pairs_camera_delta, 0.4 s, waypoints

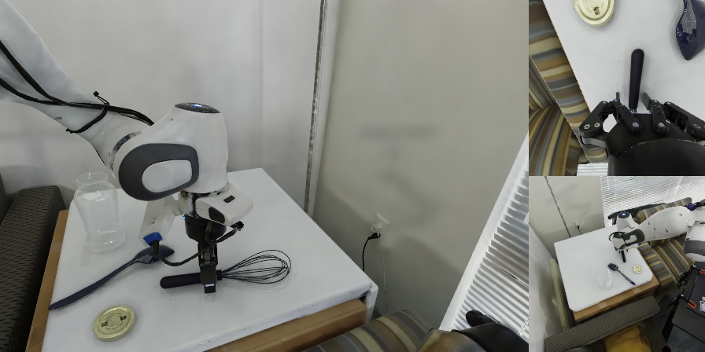R -109 204 630, -2 90 43, -17 -42 89, 55. Camera 492, 4 -89 -45

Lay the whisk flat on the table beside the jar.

position x=-3 y=-2 z=+6 rotation rx=+1.5 ry=+0.0 rz=+1.2 grip=-39
